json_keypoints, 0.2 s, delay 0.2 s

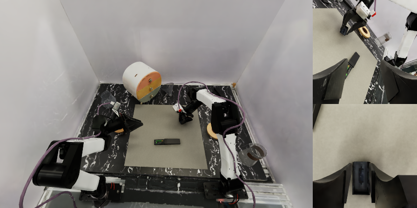R 395 -136 37, -28 64 -72, 92 39 0, 33. L 299 117 189, 44 -90 2, -62 -29 73, 60. Camera -81 8 817, 62 2 -78, -1 -100 -3
{"right": {"points": [427.7, -212.7, 122.8, 370.4, -146.0, 37.0, 419.0, -125.4, 36.8]}, "left": {"points": [246.1, 224.6, 187.0, 273.7, 105.1, 218.4, 323.6, 128.3, 159.8]}}

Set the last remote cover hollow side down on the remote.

{"right": {"points": [419.8, -214.1, 137.8, 370.3, -122.6, 75.1, 406.7, -114.5, 69.5]}, "left": {"points": [246.0, 224.6, 186.6, 273.7, 105.2, 217.9, 323.5, 128.3, 159.6]}}
